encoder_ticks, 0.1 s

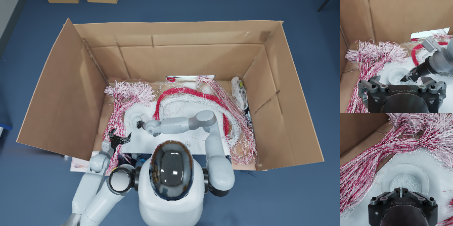R joints 5 90 -80 79 108 -10 37, 422 272 40, 36 50 -79, 64 -75 -17, 6. L joints 133 -52 -71 -137 -45 17 9, 305 319 229, 79 -22 -56, -28 -96 -1, 101. Camera -17 3 1393, 36 1 -93, 3 -100 0
2107,3077,1133,2945,3271,1930,2471,6,3564,1456,1246,490,1532,2238,2153,101

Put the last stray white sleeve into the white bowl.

2111,3074,1139,2955,3277,1925,2477,14,3564,1456,1246,490,1532,2238,2153,101
